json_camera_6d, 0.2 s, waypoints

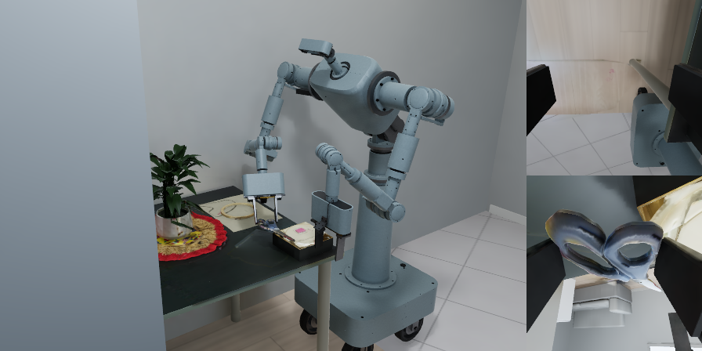R 11 164 1794, 8 95 -29, 99 -5 10, 67. L 209 236 1540, 0 93 37, -56 -31 77, 88. Camera 873, 0 -94 -34
{"right": {"position": [0.011, 0.164, 1.794], "rotation": [-0.076, 0.297, 0.952, 0.994, -0.052, 0.095], "gripper": 0.067}, "left": {"position": [0.209, 0.236, 1.540], "rotation": [-0.829, 0.202, -0.522, -0.559, -0.306, 0.770], "gripper": 0.088}}

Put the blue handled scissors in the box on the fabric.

{"right": {"position": [0.070, 0.146, 1.802], "rotation": [-0.268, 0.351, 0.897, 0.935, -0.129, 0.330], "gripper": 0.026}, "left": {"position": [0.208, 0.236, 1.537], "rotation": [-0.829, 0.202, -0.522, -0.559, -0.306, 0.770], "gripper": 0.087}}
